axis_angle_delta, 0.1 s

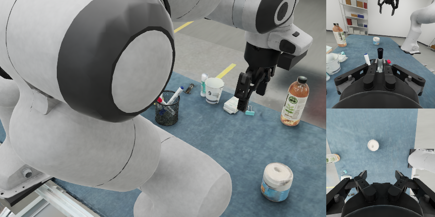R 325 -261 302, -3 1 -100, -100 2 3, 85. L 420 115 148, -23 -91 -34, -97 19 15, 14. Camera -300 -499 766, 61 50 -61, 64 -77 0

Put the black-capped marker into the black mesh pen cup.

left position: 0.4 0.1 -3.1; rotation: -0.33 -0.94 0.01 1.4; gripper: 0.0
